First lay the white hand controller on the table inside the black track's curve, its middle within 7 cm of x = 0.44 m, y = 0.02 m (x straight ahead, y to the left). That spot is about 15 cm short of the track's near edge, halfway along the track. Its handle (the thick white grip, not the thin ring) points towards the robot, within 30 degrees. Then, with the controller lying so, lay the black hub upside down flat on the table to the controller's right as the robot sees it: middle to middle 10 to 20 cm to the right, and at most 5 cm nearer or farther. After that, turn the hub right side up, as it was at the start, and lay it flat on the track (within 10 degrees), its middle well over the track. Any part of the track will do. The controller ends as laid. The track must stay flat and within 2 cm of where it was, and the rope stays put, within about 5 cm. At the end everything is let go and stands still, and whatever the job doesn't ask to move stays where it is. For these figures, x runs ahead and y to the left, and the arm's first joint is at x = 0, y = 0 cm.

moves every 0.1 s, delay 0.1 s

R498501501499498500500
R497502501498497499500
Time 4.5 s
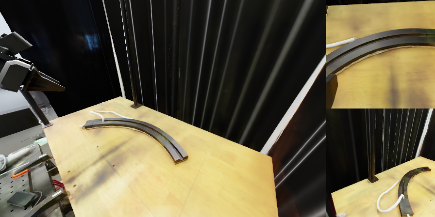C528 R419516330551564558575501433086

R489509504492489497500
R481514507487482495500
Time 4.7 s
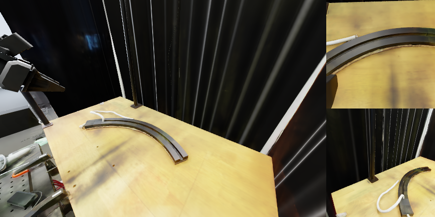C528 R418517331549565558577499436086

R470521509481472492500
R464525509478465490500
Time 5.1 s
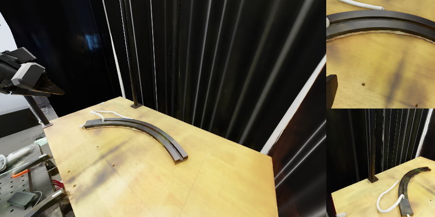C528 R406526334533576556594477476086

R457527505480457489500
R457527503481457489500
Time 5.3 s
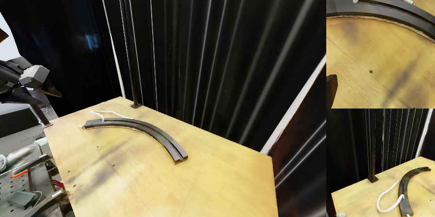C528 R397531335522582553595469508086

R456527501482456489500
R456526499483454490500
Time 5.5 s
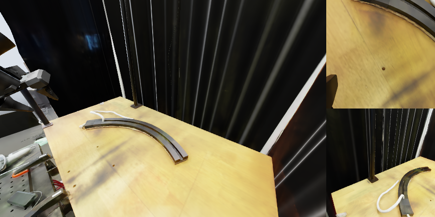C528 R386537335510589545581466548086

R456525497484454491500
R456524496486453491500
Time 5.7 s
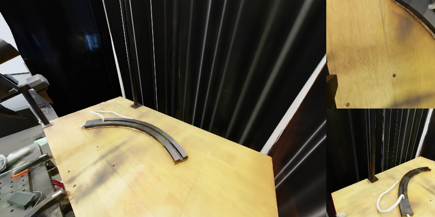C528 R380541335504592539564467569086

R457523495487453493500
R458523493487452493500
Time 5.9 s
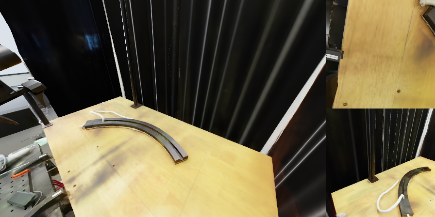C528 R371546334497595530536473589086

R458523490488452495500
R458521490489452496500
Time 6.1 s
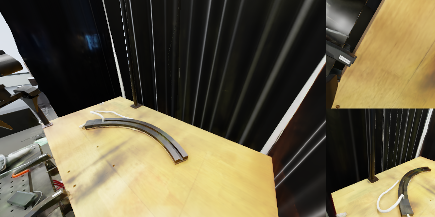C528 R363550332493598519503481598086

R461520488489452497500
R461520487489451498500
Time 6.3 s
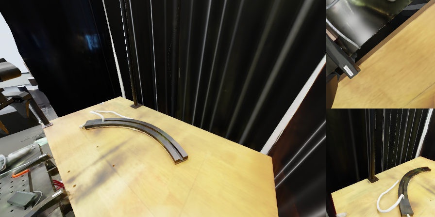C528 R353556330490599505462491592086

R464518486490453500500
R466517486490455501500
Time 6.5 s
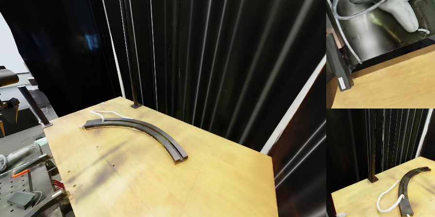C528 R347558327489599497440496580086

R473513489492464501500
R479510491494472501500
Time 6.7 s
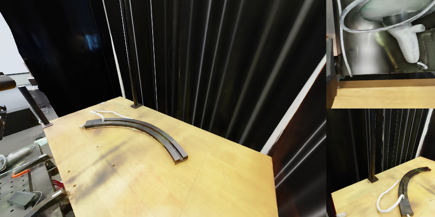C528 R341562325491599487419500559086

R488505495497485501500
R495503498498493501500
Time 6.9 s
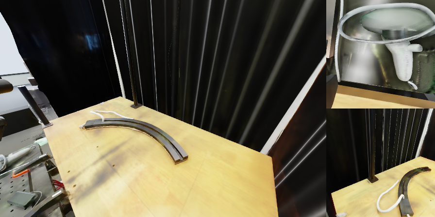C528 R336564323493598481409501542086

R499500500
hold
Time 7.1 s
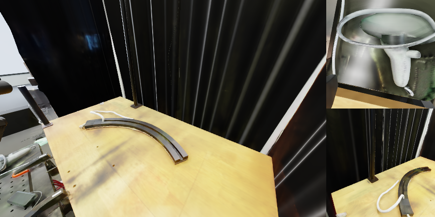C528 R336564323492598481409501541086

hold
hold
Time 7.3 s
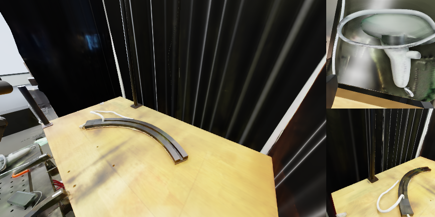C528 R336564323492598480409501541086

hold
R499502502502499499500
R498505503503499499500
R498516507506499497492
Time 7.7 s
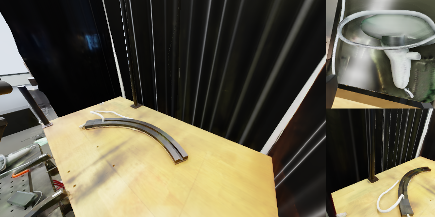C528 R336564323493598481408501540086

R497525513509499497492
R496535515510499496490
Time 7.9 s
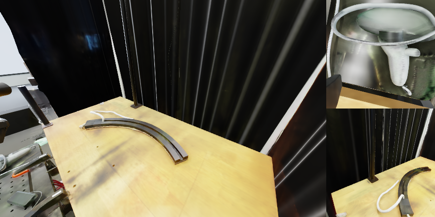C528 R335568325495599486408501540077

R496541514510499496495
R497543511508500497491
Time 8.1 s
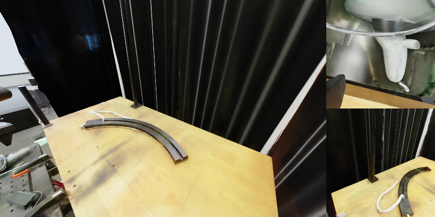C528 R335575328497600492408500539069

R498541508506500498500
R499535504
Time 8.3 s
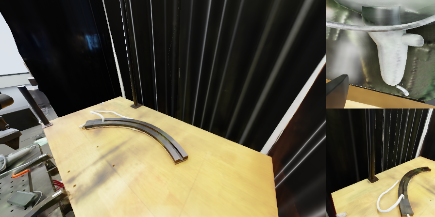C528 R334584330499600498408500538064

R499531502
R500522501
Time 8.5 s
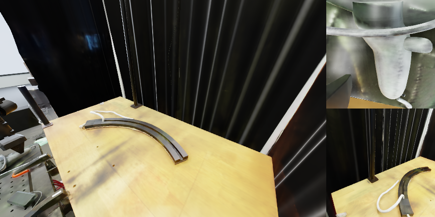C528 R334592330500600500408500538064

R501516500
R500508501
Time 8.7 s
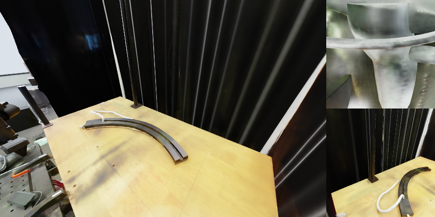C528 R334595330500600499408500538064

R500504500
R501501500500500500460
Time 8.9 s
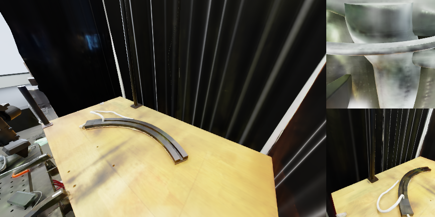C528 R334596330500600499408500538064

R501500500500500500460
R500500500500500500460
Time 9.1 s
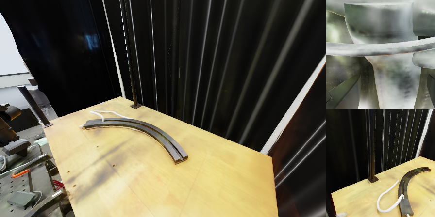C528 R334596330500600499408500538040

R500500500500500500471
R500500500500500500474
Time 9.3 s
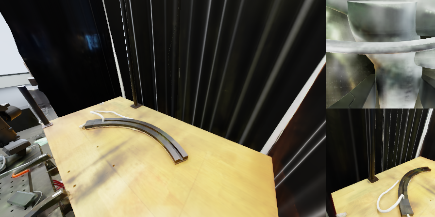C528 R334596330500600499408500539027

R500500500500500500474
R500500500500500500474
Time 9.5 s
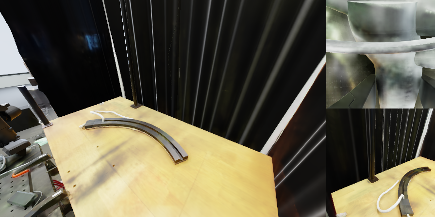C528 R334596330500600499408500539027

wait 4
R500496500
R500491500
R500478500
R501469500
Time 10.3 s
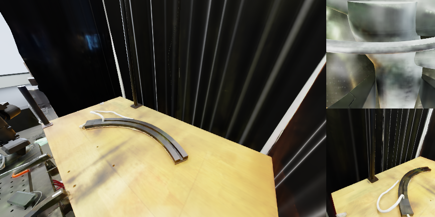C528 R334594331500600500408500539027

R502464501500502500490
R503464501500503500490
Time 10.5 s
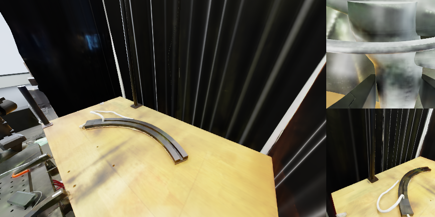C528 R334587330500600499408500539027

R510472504500513500490
R517481507500522500490
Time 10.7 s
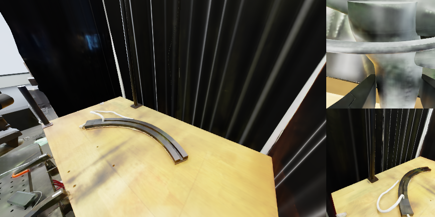C528 R335581331500600499409500542027

R527492511500534501490
R534497514500542501490
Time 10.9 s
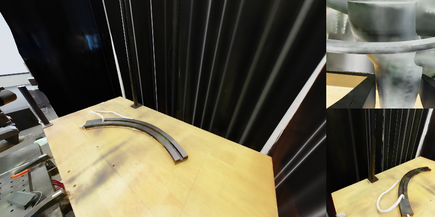C528 R339578332500600499419501558027

R539500515500548501490
R540500515500548500490
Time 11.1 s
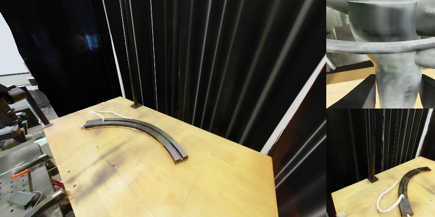C528 R346577335500600499440500580027

R542501514500549500490
R542500513500549501490
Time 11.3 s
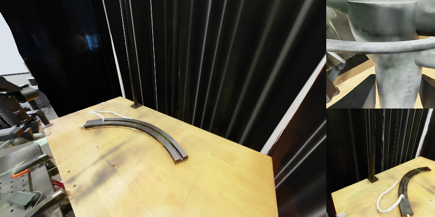C528 R354577338500600499470500596027

R543500512500549501490
R544500512500549501490
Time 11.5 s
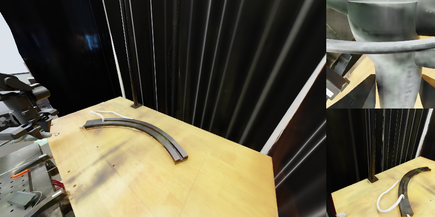C528 R363578340500600500504500600027

R544501510500548501490
R545501509500548501490
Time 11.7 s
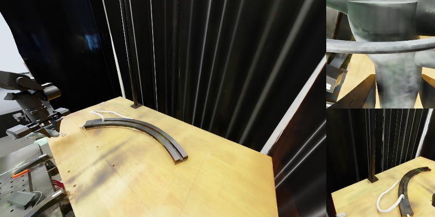C528 R371578342500600500538500593027

R545502507500549501490
R546501507500549501490
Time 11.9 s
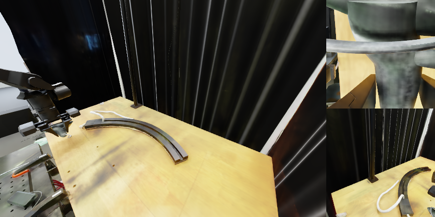C528 R380578343500600500566500575027

R546501506501549501490
R547501506501549500490
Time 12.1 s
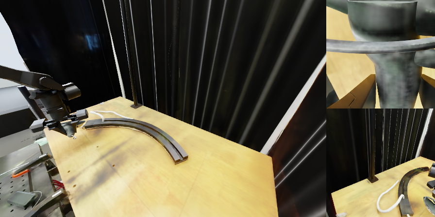C528 R389579345500600500588500548027

R546501504500548501490
R547501503500549501490
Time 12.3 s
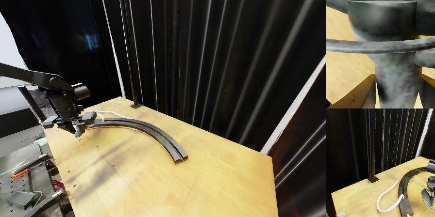C528 R400579346500600500600500507027

R546506502501548501490
R545511500501547501490
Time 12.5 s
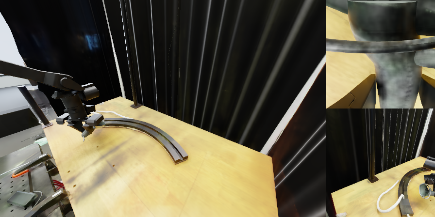C528 R410580346500600500596500473027

R537519499500539501490
R531524500500531501490
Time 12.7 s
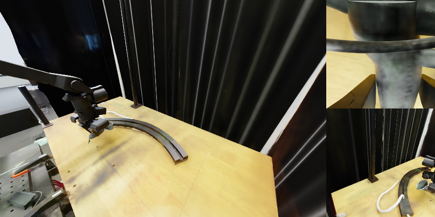C528 R416583346500600500588500452027

R519527501500519500490
R511525500501511500490
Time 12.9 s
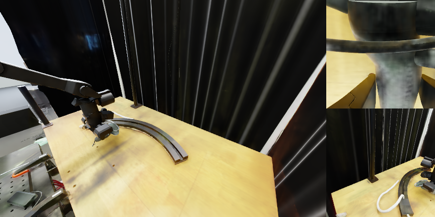C528 R422590346500600499575500433027

R504521501501504500490
R502519501
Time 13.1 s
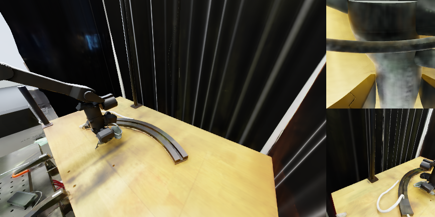C528 R422593346500600500573500432027

R501514501
R500510500
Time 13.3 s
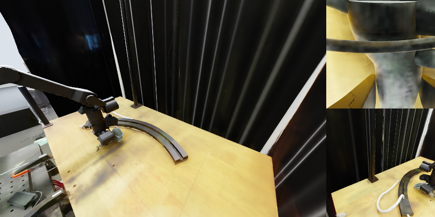C528 R423597346500600500573500432027

R500505500
hold
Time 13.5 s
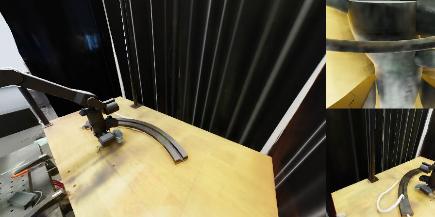C528 R423598346500600500573500432027

R500501501500500500526
R500501501500500500526
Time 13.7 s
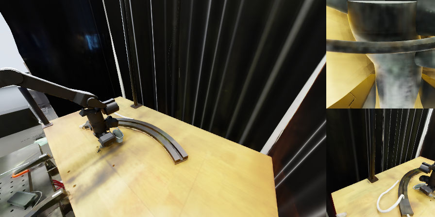C528 R423598346500600500573500432028

R500500500500501500524
hold
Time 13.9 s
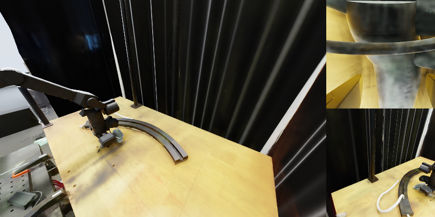C528 R423599346500600500573500431051

hold
hold
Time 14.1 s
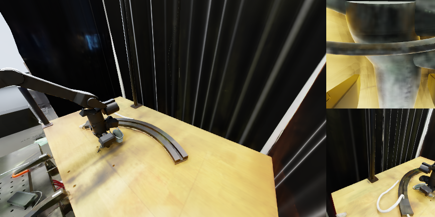C528 R423599346500600500572500431051

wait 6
R500495500
R500491500
